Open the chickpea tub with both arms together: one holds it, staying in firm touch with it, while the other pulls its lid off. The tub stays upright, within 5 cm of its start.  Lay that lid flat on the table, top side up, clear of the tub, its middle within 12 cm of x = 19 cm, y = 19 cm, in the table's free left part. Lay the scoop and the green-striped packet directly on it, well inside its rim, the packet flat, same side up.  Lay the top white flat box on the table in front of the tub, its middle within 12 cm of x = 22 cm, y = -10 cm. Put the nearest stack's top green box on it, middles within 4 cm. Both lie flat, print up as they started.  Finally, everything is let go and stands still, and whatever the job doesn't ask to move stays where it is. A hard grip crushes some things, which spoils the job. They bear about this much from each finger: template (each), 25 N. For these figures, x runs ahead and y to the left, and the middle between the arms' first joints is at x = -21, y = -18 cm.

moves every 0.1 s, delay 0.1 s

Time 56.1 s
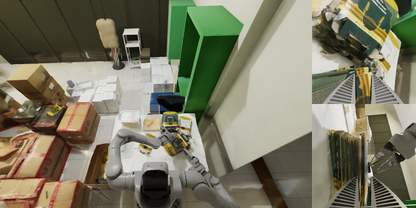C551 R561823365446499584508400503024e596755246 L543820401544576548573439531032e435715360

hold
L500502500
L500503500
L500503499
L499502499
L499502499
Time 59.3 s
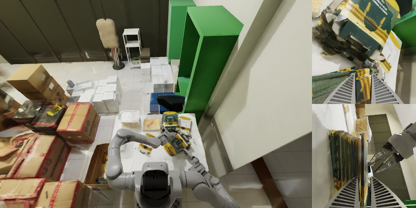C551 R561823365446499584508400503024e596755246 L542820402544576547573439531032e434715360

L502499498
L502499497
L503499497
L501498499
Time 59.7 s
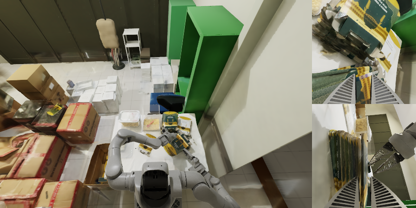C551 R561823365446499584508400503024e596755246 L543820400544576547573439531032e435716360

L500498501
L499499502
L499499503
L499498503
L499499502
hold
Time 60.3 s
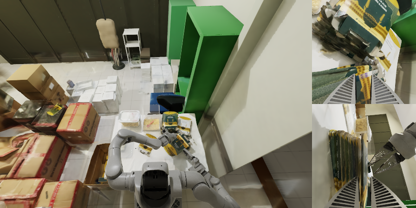C551 R561823365446499584508400503024e596755246 L544820400544576547573439531032e436716360

hold
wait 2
L502500498
L503500496
L503500496
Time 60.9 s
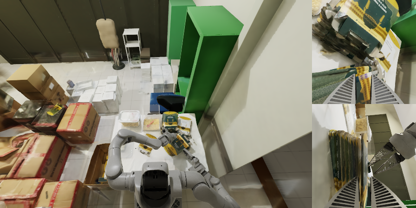C551 R561823365446499584508400503024e596755246 L544820400544576548573439531032e436716360

L503501495
L504501494
L504501494
L504501494
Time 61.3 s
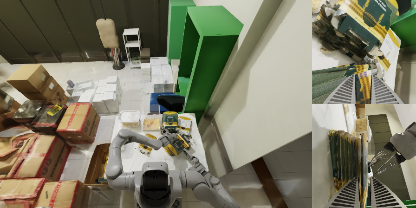C551 R561823365446499584508400503024e596755246 L545820399544576548573439531032e437716359

L504501493
L504501494
L503501496
L501501498
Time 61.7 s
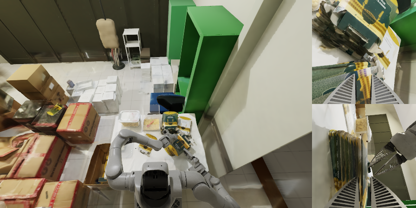C551 R561823365446499584508400503024e596755246 L546820397544576548573439531032e438717359

L501501498
hold
hold
hold
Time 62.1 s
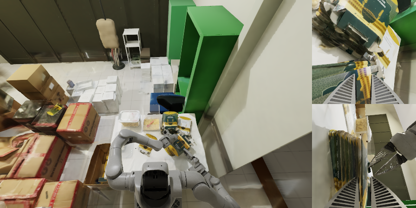C551 R561823365446499584508400503024e597755246 L546820397544576548573439531032e438717359

hold
R500495500501500501486 L497489503
R499489500501500501486 L494478505
R500491500500500500490 L494469509
R499497499 L493469509
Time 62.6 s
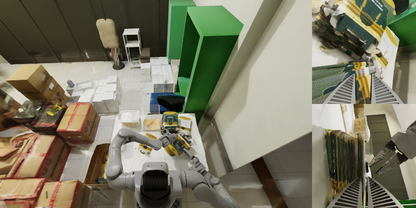C551 R561820365446498584509400503006e596755245 L544814398544576548573439531032e435713360

Re494504497 L490471509
Re492506498 L488472509
R498501498 L492483506
R499492498 L495488505
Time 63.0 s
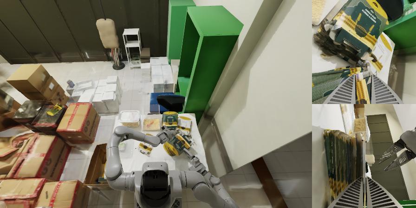C551 R562820365446498584508400503004e596755244 L541805401544576548573439531032e431707361

R500484499 L496491502
R501482499 L497490503
R500486498 L498492502
R500489498e494499491 L498493501
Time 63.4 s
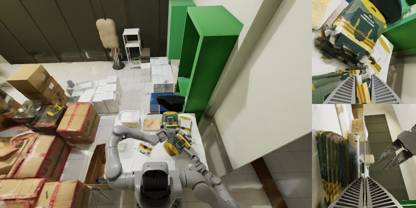C551 R561815365446498584509400503004e597752242 L539802402544576548573439531032e429705361

R501491499e492502493 L498494500e499490500
R499493498 L499495500e499491500
R499494498 L499495502
R500494498 L499496501
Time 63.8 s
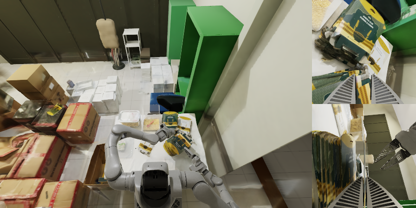C551 R561811365446498584508400503004e596751239 L539801403544576548573439531032e428702361

R501494499 L499496501
R501494499 L499496500
R501495499e493504497 L500496500
R501498499e493505498 L500497499
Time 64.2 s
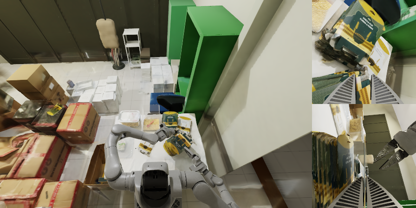C551 R561809365446498584508400503004e596750238 L538800403544576548573439531032e427702361

L501498499
L501498499
L501498499
L501498499
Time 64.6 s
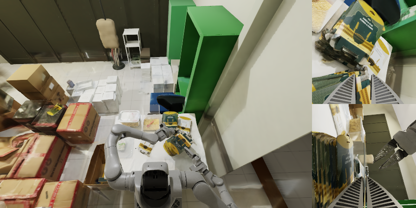C551 R561809365446498584509400503004e595750237 L538800403544576548573439531032e427702361

hold
hold
hold
hold
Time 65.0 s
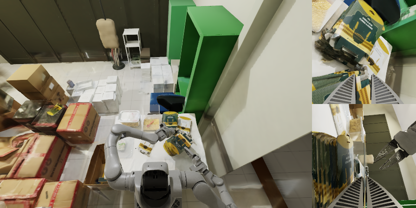C551 R561809365446498584508400503004e594750237 L538799403544576548573439531032e427701361

R486499502500501500500 L492500508501503503500
R471499504500503499500 L485500516503505506500
R463499503500504499500 L479500522504505507500
R475500500 L486499516503503505500
R476499501500503500500 L486498517503504505500
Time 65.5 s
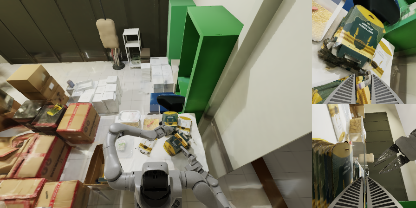C551 R551808367449499586507400503004e589751233 L533799408542578547578443525032e425697360

R468501502500503499500 L483499520503505506500
R462499502500504500500 L480498524504506507500
R477498502 L486498518503504504500
R477498502499503500500 L486498517503504504500
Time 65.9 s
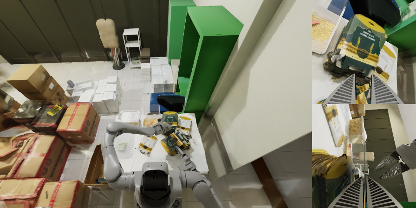C551 R539808368452499588506400502004e581753228 L526799415539580546584449517032e422692359

R469500502499503499500 L483499520503505506500
R463498502500504499500 L481498524504506507500
R478499502500503500500 L487498518503504505500
R478497504500503500500 L486499517503504505500
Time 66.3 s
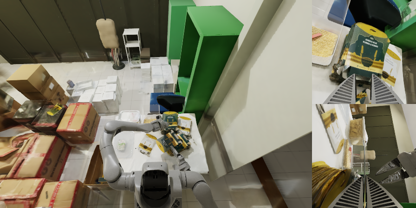C551 R528808368455501589504400503004e574753225 L521799420536581546589455510032e421688359

R469499504500503499500 L483500519504505506500
R464496505500504499500 L480499523504506507500
R479496505500504500500 L487498517503504505500
R479496505501504500500 L487498517503504505500
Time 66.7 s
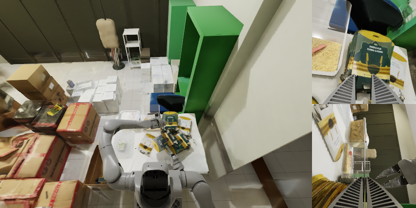C551 R515808369459502591503400503004e564754223 L514798428532582547593462503032e420685358

R470498505500504499500 L483500519503505506500
R464497506500504500500 L481499523504506507500
R479496505500503500500 L487498516503504505500
R479500505500503500500 L487499515503504505500
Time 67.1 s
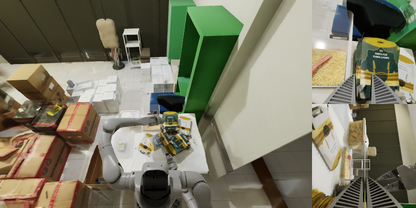C551 R504807370462502592502400503004e556755222 L508798434529583547595469496032e421683358

R470502504500503499500 L484500519503506506500
R464502505499504500500 L481499523504506507500e506490499
R479501505499503500500 L487499516503504505500
R481509505499503500500e487505507 L488498516503505505500
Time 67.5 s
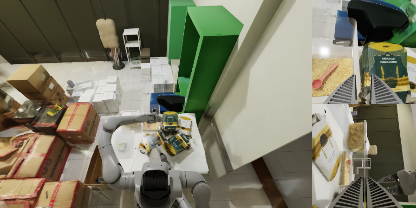C551 R493808372465503594501400504004e547756223 L502798440526584548596476489032e422680358

R475518504498502499500 L484499519503506506500
R470522505498502499500 L480499522504506507500
R483513505 L487499515503504505500
R486516504499501500500 L486502515502504505500
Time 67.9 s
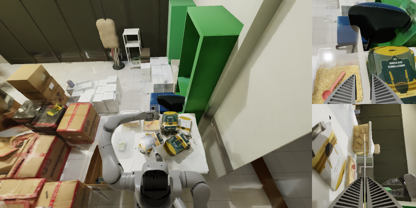C551 R483815373468506594500400506004e541758227 L496798447524584549597483482032e424678358

R484524504498500499500 L482505520502506507500
R482527504497500499500 L480505521502506508500
R487523504 L481509520501505507500
R490519502498500500500 L482513520500505506500e512511504
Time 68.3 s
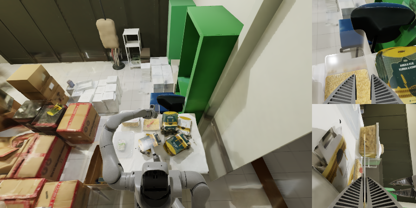C551 R478824374468510594498400510004e536761231 L489799454520585549596492475032e427679358

R492516501 L484515517499504506500
R495511501498500500500 L490518508498502504500
R497507500 L494518504498501502500
R499505500 L494518503497501502500
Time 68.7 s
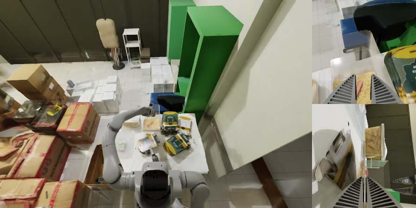C551 R476830375468512594497401512004e534763235 L484804460517587547596496471032e432682360

R499505499 L495515503498501502500
R500503500500501500500 L496512502
R500503500 L496511500499501501500
R500502500 L496510501
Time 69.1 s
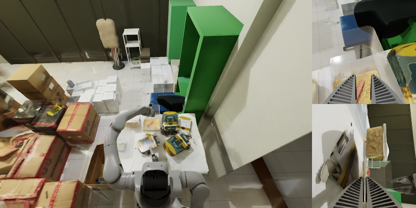C551 R476832375468513594497401513004e533763235 L483807460517588545596496471032e435685360

R500502500 L496509501499500502500
R500502500499500500500 L496510501
R500502500 L497510500498501502500
L497508499
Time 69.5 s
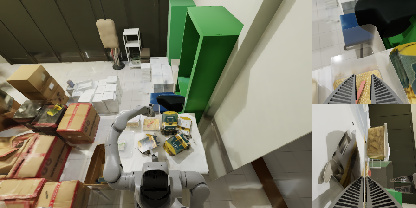C551 R475833375468514594497401513004e533763236 L482810461516589543596497471032e437687361

L498505500
L498504500
L497504500e496503501
L497504499e495503501
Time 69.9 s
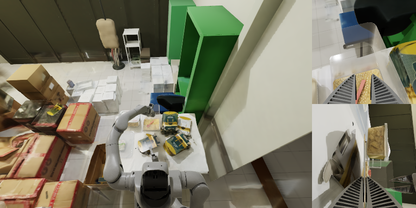C551 R475833375468514594497401513004e533763236 L482810461516589543596497471032e439687361

L496504499
L498502500
hold
hold
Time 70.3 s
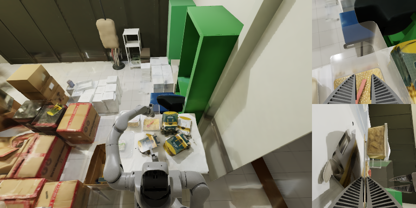C551 R476833375468514594497401513004e533763236 L481811461515589542596498470032e438688361

hold
hold
hold
hold
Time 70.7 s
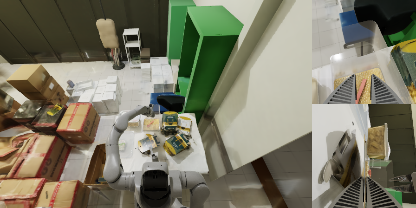C551 R476833375468514594497401513004e533763236 L481811461515589542595498470032e438689361

hold
R500500500500500500516 L498510498499502500500
R500500500500500500516 L497521496498505500500
R499503501493500497511 L497528494498507501500
R499505503485500495500 L498529494498506501500
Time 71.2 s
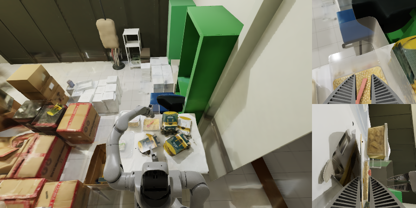C551 R476834375469516594496401516018e533763235 L481815461517590541594497466032e439691361

R501501497485499495500 L499529495498505501500
R503499490487499495500 L499530495498504501500
R506494482491498496500 L500530495
R510487478495497498500 L501530496
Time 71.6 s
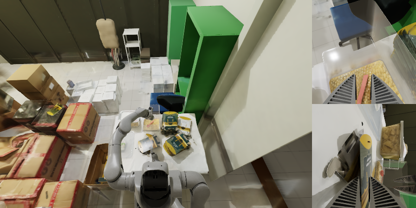C551 R477835373470537588489407535018e534759230 L480828459519591537592498460032e444699361

R507492484497498499500 L501519498
R506490493499498500500 L502512499
R507485498 L502508501
R509484499501498500500 L502509501
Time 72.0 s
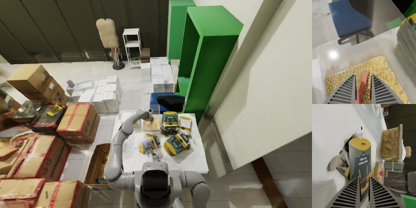C551 R479830369467539586488408537018e538756226 L479833458518591537592498460032e447704361

R508488499 L502507501
R507491499501499499500 L502506501
R505493499 L501505501
R505495499 L501504501
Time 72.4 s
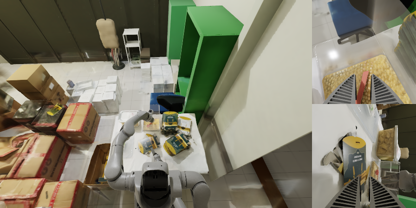C551 R481825369466537586487407535018e541755224 L479836458518591537592497460032e449706360

R505495500500499500500e508500498 L501503501
R505495500e509501499 L502503501
R505495500 L502503501
R504495501501499499500 L502503501
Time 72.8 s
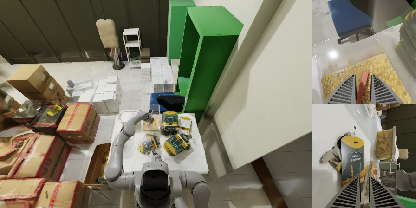C551 R481823368465537586487407535018e543755223 L479837458518591537592497460032e449707360

R504497500 L501502501
R503499500
R503500500 L501500502
R502501500 L501500502
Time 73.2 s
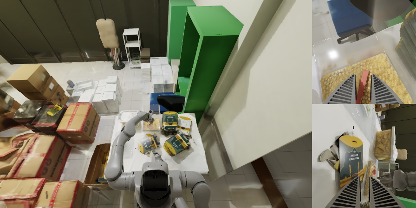C551 R482821368464537586487407534018e544755223 L479838458519591537592497460032e450708360

R502501500 L502500501
R502501500
R502501500
hold
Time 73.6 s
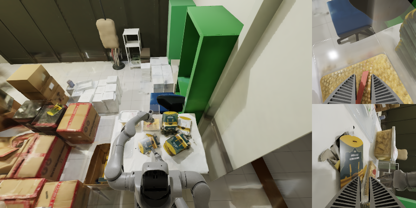C551 R482822368464537586486407534018e544755223 L480838459519591537592498460032e450709360

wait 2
L500501500
L500503500
L500505500
L500506500
L500506499
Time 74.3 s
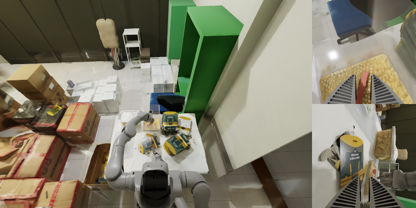C551 R482822368464537586486407534018e544755223 L480839459519591537592498460032e452710359

L500506498
L500506499
L500506499
L500507497
